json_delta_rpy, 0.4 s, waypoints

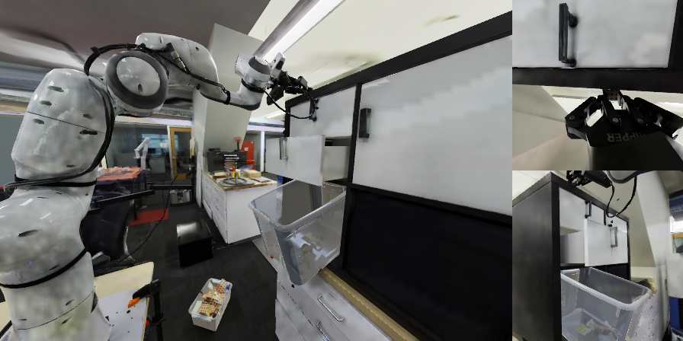R 822 95 787, 96 -21 -21, 21 98 -1, 28. Camera 228 -465 523, 49 86 -15, 87 -49 1

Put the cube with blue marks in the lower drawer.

{"arm": {"position": {"x": -24.0, "y": -3.5, "z": 33.7}, "rotation": {"roll": 2.5, "pitch": 0.6, "yaw": -1.0}, "grip": 0.00}}
